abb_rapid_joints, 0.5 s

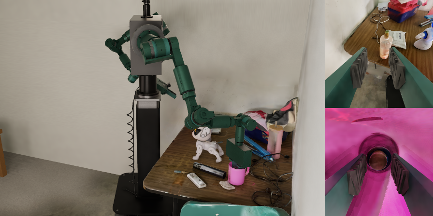R joints -81 55 77 -80 37 83 -1, 430 -436 43, 0 0 -100, 37 -93 0, 35. L joints 144 96 -53 -99 108 47 -102, 146 304 214, 82 0 -57, 0 -100 0, 30. Torso joints 30. Base. Camera 51 -1922 936, 1 94 -34, 100 -1 0
T_ROB_R: MoveAbsJ [-81.4,55.3,76.8,-80.1,36.7,82.6,-1.3], vmax, fine, tool0;
T_ROB_R: g_MoveTo 34.6;
T_ROB_L: MoveAbsJ [144.1,96.5,-53.1,-99.4,107.6,46.8,-102.1], vmax, fine, tool0;
T_ROB_L: g_MoveTo 30.3;
Set_torso [30.0];
Set_base [0.0,0.0,0.0];

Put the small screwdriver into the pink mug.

T_ROB_R: MoveAbsJ [-81.0,52.2,78.2,-89.3,39.3,90.6,2.2], vmax, fine, tool0;
T_ROB_R: g_MoveTo 33.1;
T_ROB_L: g_MoveTo 29.9;
